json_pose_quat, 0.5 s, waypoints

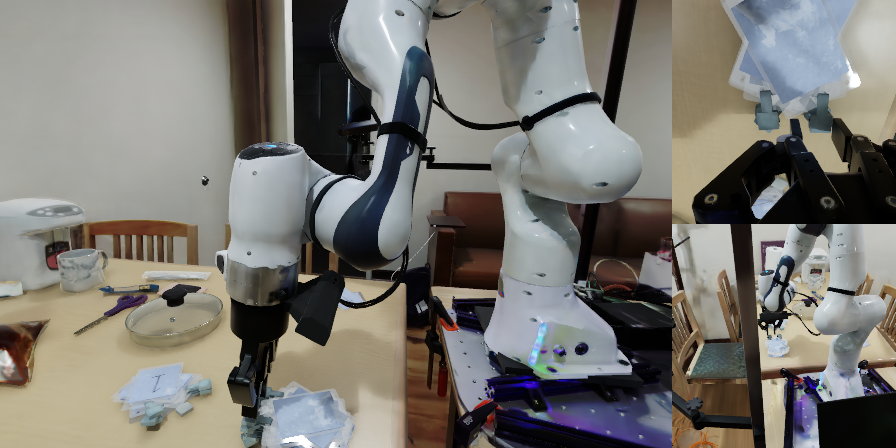R 431 226 70, 12 -4 -99, -4 100 -4, 33. Camera 257 609 417, 16 -96 -23, -99 -16 1
{"arm": {"position": [0.431, 0.226, 0.070], "rotation": [0.060, -0.020, 0.998, -0.019], "gripper": 0.033}}

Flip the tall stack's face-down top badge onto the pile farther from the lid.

{"arm": {"position": [0.436, 0.232, 0.058], "rotation": [0.065, -0.015, 0.998, -0.006]}}
